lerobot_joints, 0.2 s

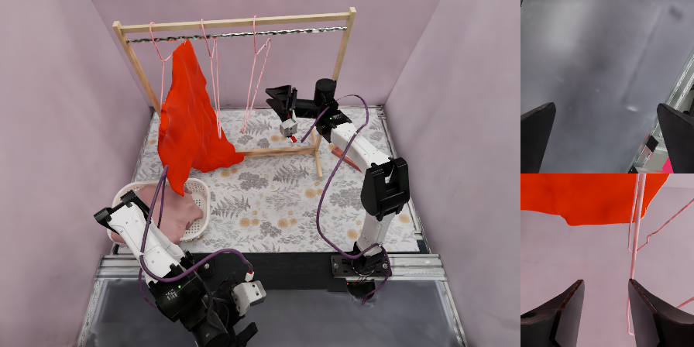R joints 21 107 92 10 -59 -97, 458 8 358, 17 98 -6, -5 6 100, 41. L joints -138 68 64 -59 -23 -75, -179 97 189, -3 -58 -82, -84 -43 34, 93. Camera -190 25 961, 51 2 -86, 0 -100 -2
{"right_j1.pos": 20.7, "right_j2.pos": 107.2, "right_j3.pos": 91.5, "right_j4.pos": 9.9, "right_j5.pos": -59.3, "right_j6.pos": -97.5, "right_grip.pos": 44, "left_j1.pos": -138.3, "left_j2.pos": 67.7, "left_j3.pos": 64.3, "left_j4.pos": -59.4, "left_j5.pos": -23.4, "left_j6.pos": -74.6, "left_grip.pos": 100}

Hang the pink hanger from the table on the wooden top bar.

{"right_j1.pos": 21.5, "right_j2.pos": 97.1, "right_j3.pos": 81.8, "right_j4.pos": 13.5, "right_j5.pos": -59.4, "right_j6.pos": -97.0, "right_grip.pos": 45, "left_j1.pos": -138.3, "left_j2.pos": 67.7, "left_j3.pos": 64.3, "left_j4.pos": -59.4, "left_j5.pos": -23.4, "left_j6.pos": -74.6, "left_grip.pos": 100}
